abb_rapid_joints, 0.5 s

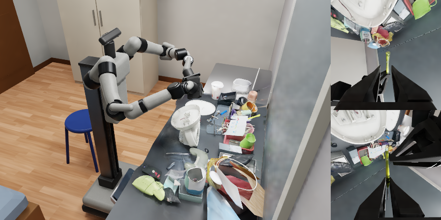R joints -45 37 -19 -102 -41 -58 -47, 522 -17 409, 36 71 -60, -25 69 68, 9. L joints -43 51 -29 -133 -113 -54 -7, 489 25 386, 62 -56 -55, 73 67 15, 26. Camera 768 -1210 1123, -29 77 -56, 94 35 0
T_ROB_R: MoveAbsJ [-44.7,37.4,-18.7,-102.2,-40.5,-57.5,-47.3], vmax, fine, tool0;
T_ROB_R: g_MoveTo 8.7;
T_ROB_L: MoveAbsJ [-43.2,50.6,-29.0,-132.6,-112.6,-53.7,-7.5], vmax, fine, tool0;
T_ROB_L: g_MoveTo 25.9;

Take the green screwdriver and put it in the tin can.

T_ROB_R: MoveAbsJ [-46.1,48.0,-18.6,-101.0,-36.4,-52.3,-55.4], vmax, fine, tool0;
T_ROB_R: g_MoveTo 2.5;
T_ROB_L: MoveAbsJ [-34.0,71.3,-20.4,-135.7,-84.3,-38.6,-22.8], vmax, fine, tool0;
T_ROB_L: g_MoveTo 26.6;
